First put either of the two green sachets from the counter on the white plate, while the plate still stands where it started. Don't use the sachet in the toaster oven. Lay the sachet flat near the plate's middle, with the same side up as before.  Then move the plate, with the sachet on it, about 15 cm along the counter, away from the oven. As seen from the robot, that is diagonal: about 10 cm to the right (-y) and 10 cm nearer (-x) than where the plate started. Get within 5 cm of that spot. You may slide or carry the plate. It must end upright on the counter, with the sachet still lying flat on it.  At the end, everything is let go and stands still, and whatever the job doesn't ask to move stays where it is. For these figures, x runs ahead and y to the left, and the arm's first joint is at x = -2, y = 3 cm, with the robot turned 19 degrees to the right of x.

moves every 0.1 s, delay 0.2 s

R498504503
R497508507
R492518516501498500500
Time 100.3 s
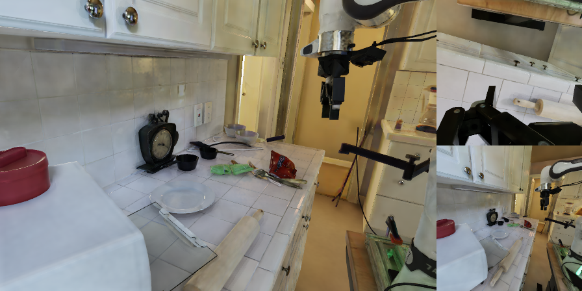C518 R579538425505599484482486403087e666473359

R488527524501497501500
R486534532501495501500
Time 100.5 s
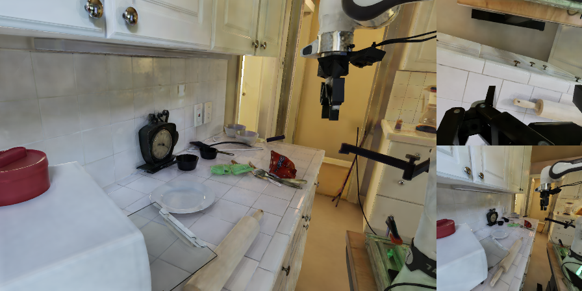C518 R578538425506599484482486403087e666473359

R486537536502494500500
R485537537502493500500
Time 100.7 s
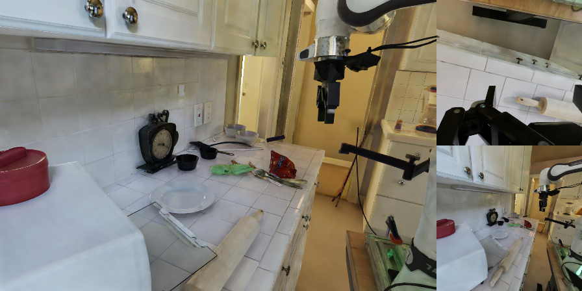C518 R576542428504599485482486403087e664472360

R484536537503492500500
R483535538503492500500
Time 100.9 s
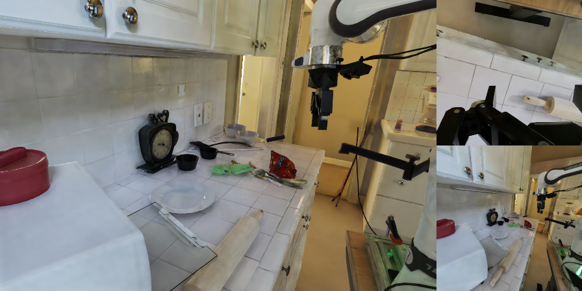C518 R574548433504599486484486402087e660470363

R483534539503492500500
R487526531502493500500
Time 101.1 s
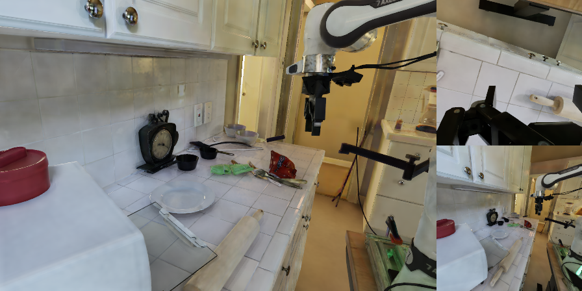C518 R572553438504599487487487402087e656468366

R487524532502492500500
R485523535503492500500
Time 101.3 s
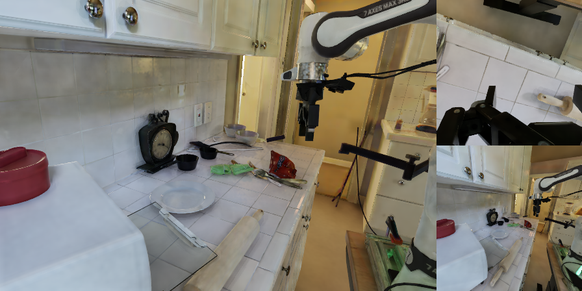C518 R570558442503599488490488401087e652467369

R482525540503491501500
R485520534503493500500
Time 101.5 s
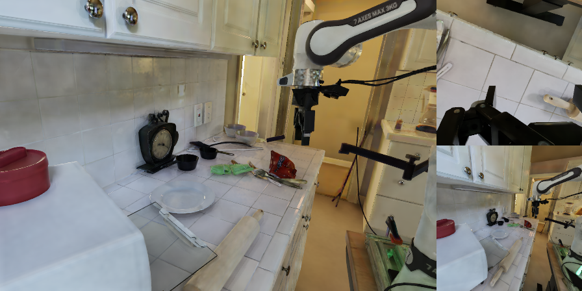C518 R568562446503599489493489401087e648466371

R484521536502493500500
R481521537502492500500
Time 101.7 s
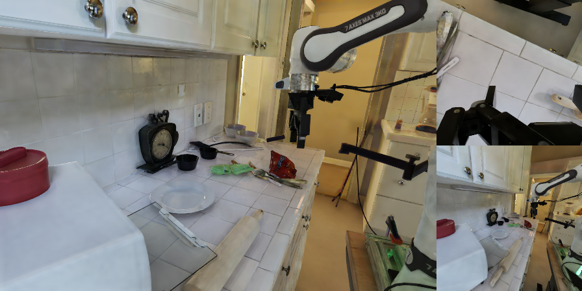C518 R567566450503599490496491401087e645465374

R478524541502491501500
R481519534501493501500
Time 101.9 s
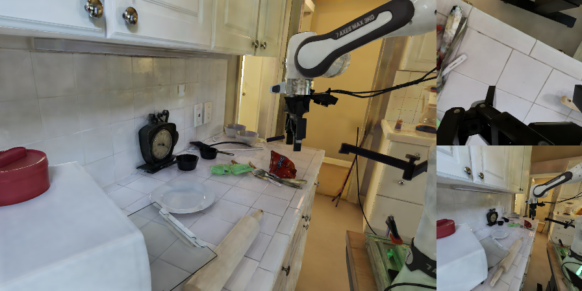C518 R565569455504600492499492400087e640465376

R480521536501493501500
R479521538502493501500
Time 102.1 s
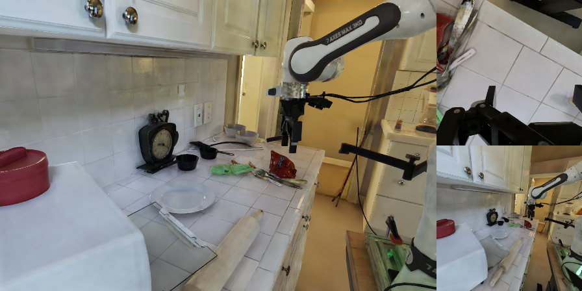C518 R563573459503600493503493400087e635464379

R477523542502492502500
R481518535502494501500
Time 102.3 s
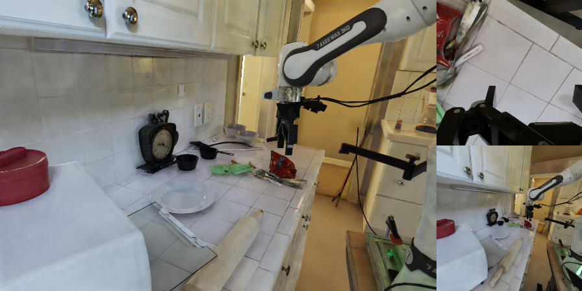C518 R562575462503600494505494400087e631464381

R480519538502494501500
R479519540502493501500
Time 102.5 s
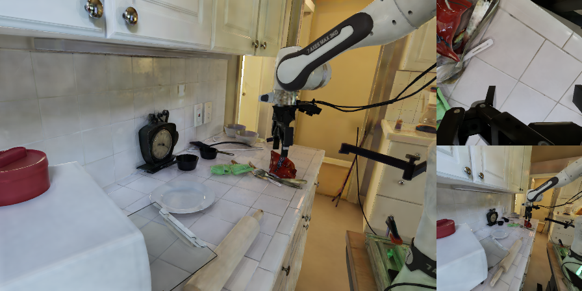C518 R558579468502600495509495401087e624465384

R477521545502493501500
R481518538502494500500
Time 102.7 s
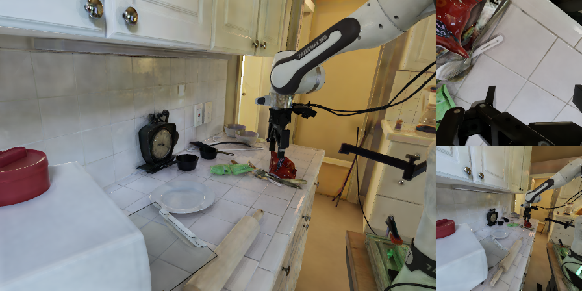C518 R556582472502600496511496401087e618466386

R481519541502494500500
R481519544502494501500
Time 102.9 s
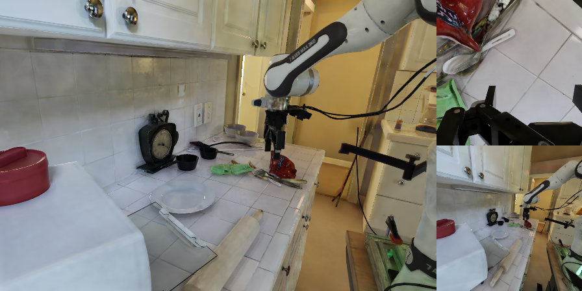C518 R554585477501600496514496401087e612468388

R479519549502494501500
R483516542502495501500
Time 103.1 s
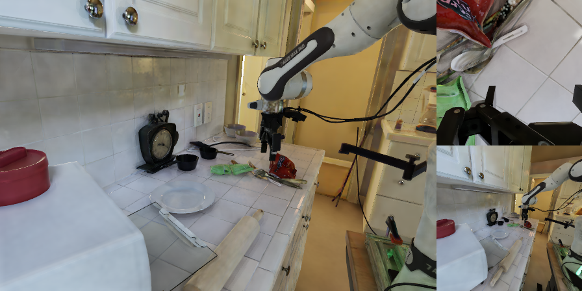C518 R552587480501600497516497401087e608469390

R481516543502496500500
R478517544502496501500
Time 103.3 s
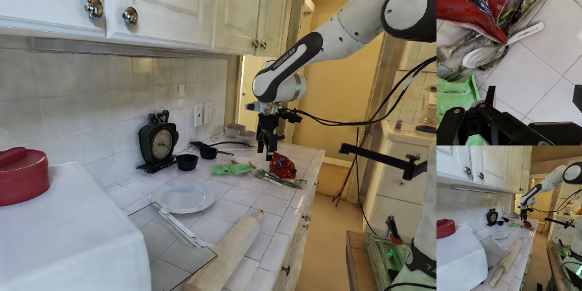C518 R550589485501600498518498402087e602472393

R476517546501496501500
R476516547501497501500
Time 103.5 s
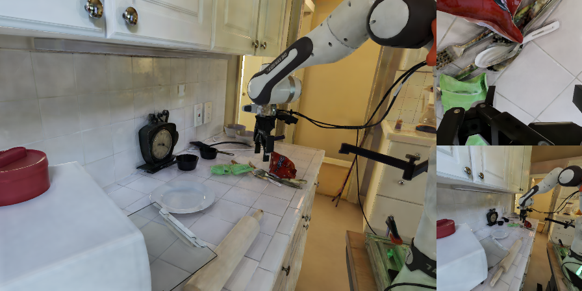C518 R547592491501600499520499402087e597475396

R478515543
R480512537
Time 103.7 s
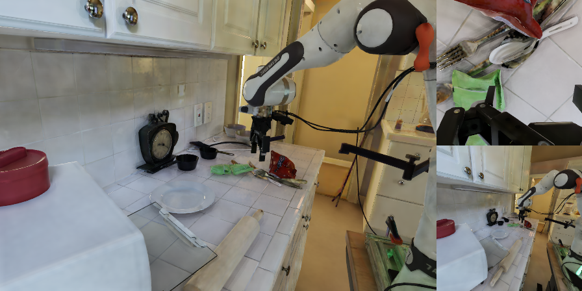C518 R545594497500600500521500402087e593479399

R484508528
R486505523498498501500
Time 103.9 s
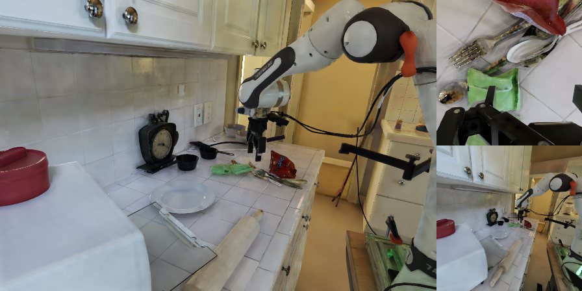C518 R543596502500600502521501402087e590482402

R488503519497498501500
R489502517497498501500
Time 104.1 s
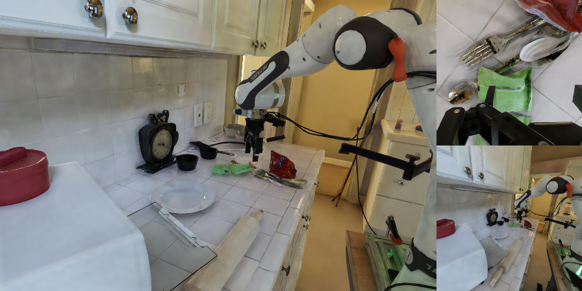C518 R540598506501600502521502402087e587486405

R490502515497498501500
R491502514
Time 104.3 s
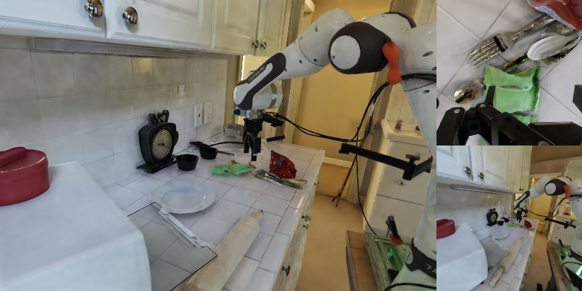C518 R539599509501600502522502402087e585487407

R492501510
R492501510
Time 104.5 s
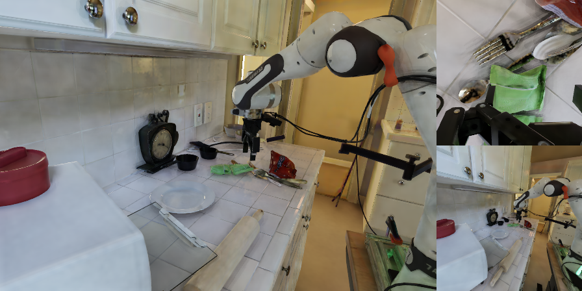C518 R539599510501600502522502402087e585489408

R492501510
R492500510
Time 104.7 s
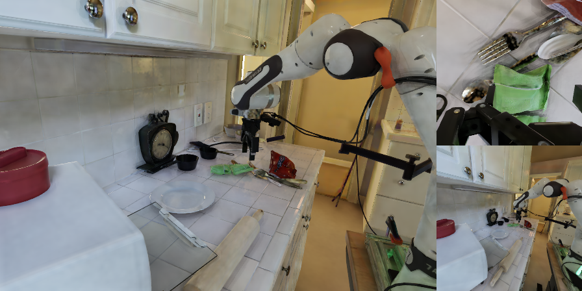C518 R538599512501600502522501402087e584490409

R494500508
R495500506
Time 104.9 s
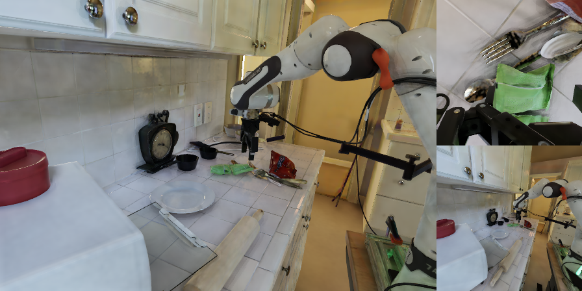C518 R537600513501600502522501402087e584491410

R495500504
R495499503
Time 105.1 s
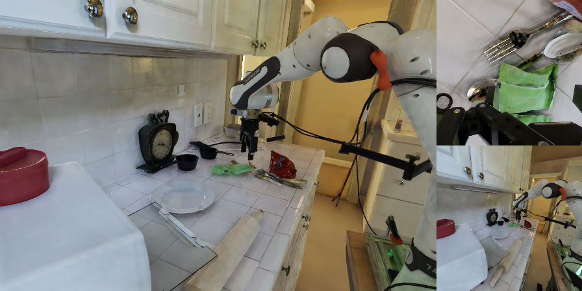C518 R537600513501600502522501402087e583492411

R495499502
R497499503
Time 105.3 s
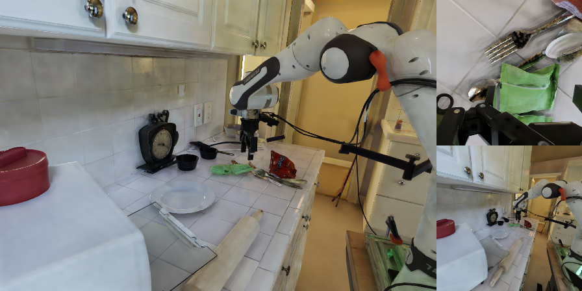C518 R537600514501600501522501402087e583492411

R498500502
hold
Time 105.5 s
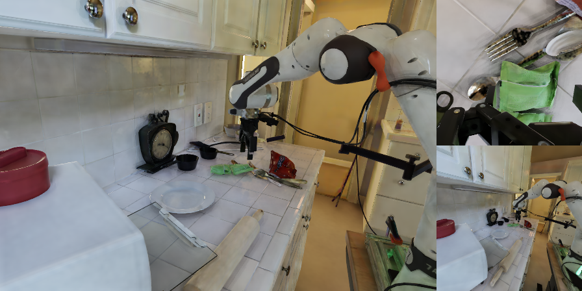C518 R536600514500600500523500403087e583493412

hold
hold
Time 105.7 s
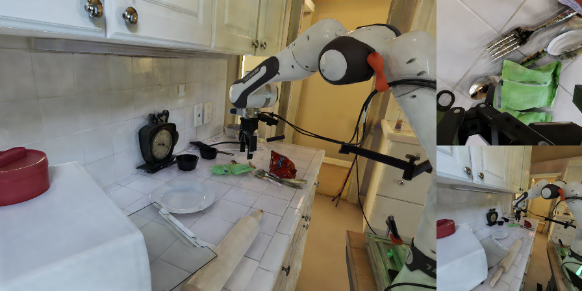C518 R536600514500600500523500403087e583493412

hold
hold
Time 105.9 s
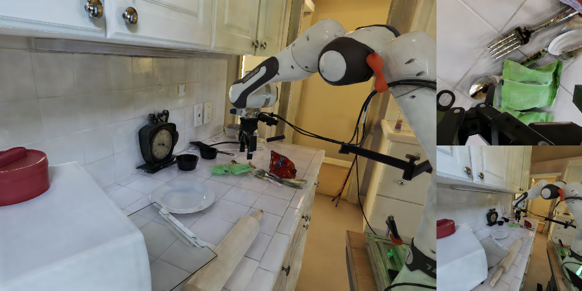C518 R536600515500600499523499403087e583493412

hold
R500502499
R499504498
R498511497
R497518497
R498522498
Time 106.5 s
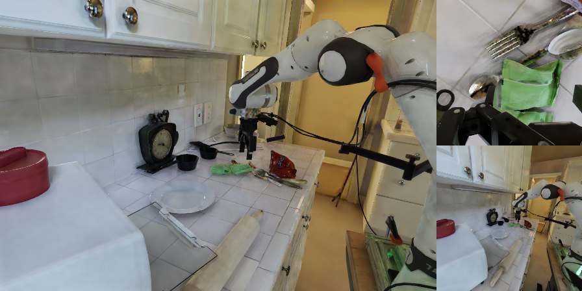C518 R536600514500600499523499403087e583494413

R499524500
R500518503
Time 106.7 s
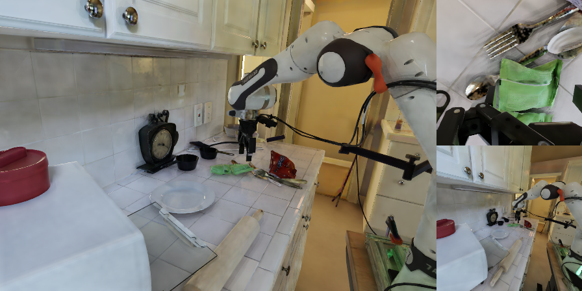C518 R535602513500600498524498403087e582494413

R500515504503501501500
R500513504503501501500
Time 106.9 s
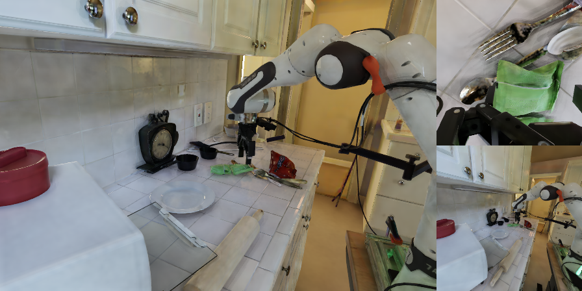C518 R535606513501600497523497403087e581496413

R500510503503500501500
R500511503
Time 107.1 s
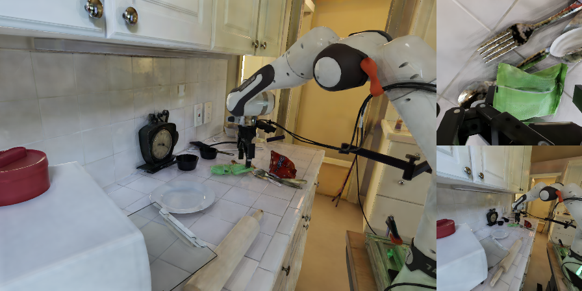C518 R535608513501600497523497403087e581497414

R500511503
R500510503
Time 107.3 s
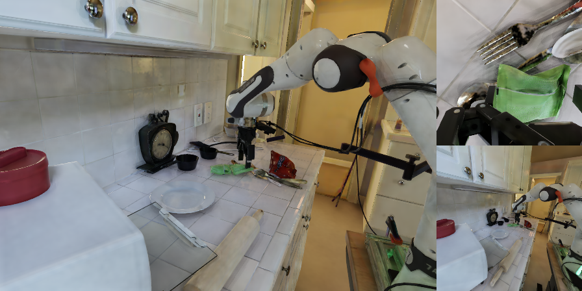C518 R535609513501600498523497403087e581497414

R500509503
R500509503
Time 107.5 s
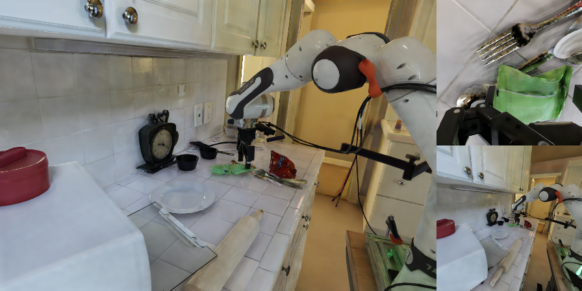C518 R535610513501600498523497403087e580498414

R500507503503500502500
R500506503503500502500
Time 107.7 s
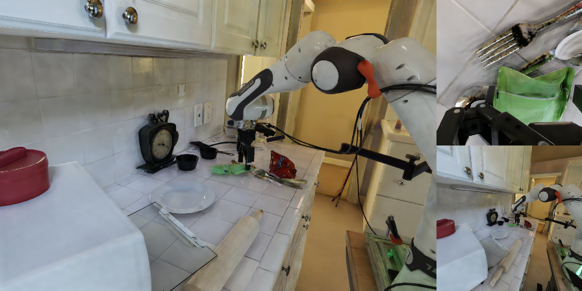C518 R535611513501600498523497403087e580498415

R501505502
R501503501
